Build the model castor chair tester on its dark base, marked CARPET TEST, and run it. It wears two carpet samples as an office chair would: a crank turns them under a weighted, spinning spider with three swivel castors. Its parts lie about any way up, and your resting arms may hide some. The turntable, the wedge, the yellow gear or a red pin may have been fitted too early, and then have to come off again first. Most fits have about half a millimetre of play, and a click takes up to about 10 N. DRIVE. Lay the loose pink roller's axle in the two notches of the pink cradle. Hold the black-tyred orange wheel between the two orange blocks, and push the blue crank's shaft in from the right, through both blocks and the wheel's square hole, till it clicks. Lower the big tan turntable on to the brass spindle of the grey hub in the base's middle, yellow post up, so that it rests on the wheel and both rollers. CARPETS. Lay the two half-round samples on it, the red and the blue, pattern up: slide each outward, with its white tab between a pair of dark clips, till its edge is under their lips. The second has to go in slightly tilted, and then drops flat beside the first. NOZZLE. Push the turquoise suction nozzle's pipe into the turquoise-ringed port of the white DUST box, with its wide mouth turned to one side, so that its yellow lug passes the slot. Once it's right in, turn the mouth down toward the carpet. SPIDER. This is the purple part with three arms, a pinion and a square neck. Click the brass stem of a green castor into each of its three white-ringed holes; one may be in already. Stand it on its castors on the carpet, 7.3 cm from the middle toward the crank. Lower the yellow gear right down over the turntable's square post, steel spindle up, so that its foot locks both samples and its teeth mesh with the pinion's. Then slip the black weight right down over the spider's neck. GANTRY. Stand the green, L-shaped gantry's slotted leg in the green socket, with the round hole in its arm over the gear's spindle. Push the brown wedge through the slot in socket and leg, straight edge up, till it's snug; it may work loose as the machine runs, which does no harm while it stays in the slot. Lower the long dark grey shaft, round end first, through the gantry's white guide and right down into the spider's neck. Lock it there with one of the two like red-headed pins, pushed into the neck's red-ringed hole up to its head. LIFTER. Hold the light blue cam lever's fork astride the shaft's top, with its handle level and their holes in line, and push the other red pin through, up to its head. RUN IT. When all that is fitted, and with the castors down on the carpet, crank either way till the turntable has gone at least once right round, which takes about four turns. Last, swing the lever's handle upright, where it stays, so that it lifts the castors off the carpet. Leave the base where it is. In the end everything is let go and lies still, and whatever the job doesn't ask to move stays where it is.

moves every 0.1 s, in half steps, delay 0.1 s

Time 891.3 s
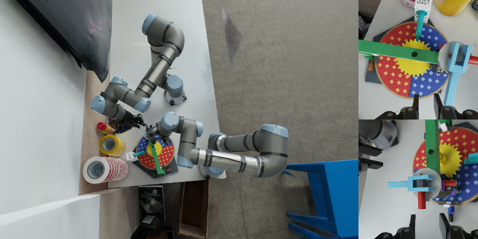C574 R451777316547587488414543472035 L479777299480598494453496588023

R501530532493498515500 L494494465503484497500
R499532531495498515500 L492496466503484497500
R499534531496498513500 L490496465503484497500
R499536531496500513500 L488498465503484497500
R499538531496500513500 L486498464503484497500
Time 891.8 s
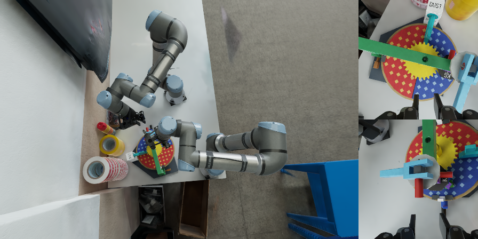C574 R450782321540590486411535470035 L478776293482598494445495584023

R499540531494500513500 L486500464504486495500
R499540531494500513500 L486500464502486494500
R499538529494500513500 L486500464502486494500
R500540527496500511500 L484502464501486496500
R500542525496500511500 L482504463503484497500
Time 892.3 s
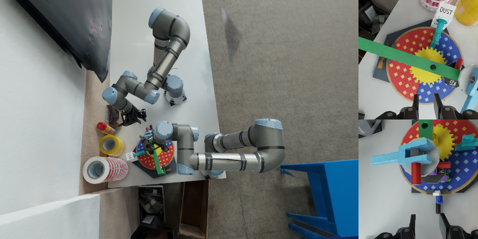C574 R450787325534593483409528469035 L477776288484599494439495579023

R501544523496500511500 L480504462503484497500
R501544523496500511500 L480506462503484497500
R502546521496500511500 L478506462504484495500
R502546521497500510500 L478508464502484494500
R502546521497500510500 L478508464502484494500
